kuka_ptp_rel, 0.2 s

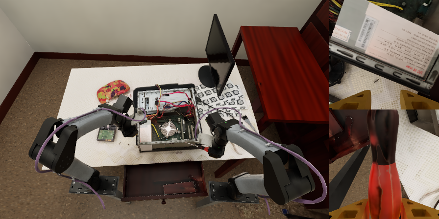R joints 23 79 40 -52 0 -49, 176 -235 168, -3 -1 -100, 95 -30 -2, 25. L joints -22 90 49 -36 13 34, 261 163 178, 12 -30 -95, -85 -52 6, 23. Camera -110 -12 1003, 52 3 -85, 5 -100 0

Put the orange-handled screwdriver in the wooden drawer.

R: PTP_REL {A1 6.77, A2 2.20, A3 -3.18, A4 5.45, A5 -0.09, A6 3.30}
R: GRIP(17.7)
L: PTP_REL {A1 2.05, A2 -0.52, A3 -1.81, A4 -0.09, A5 -1.54, A6 -2.02}
L: GRIP(22.2)
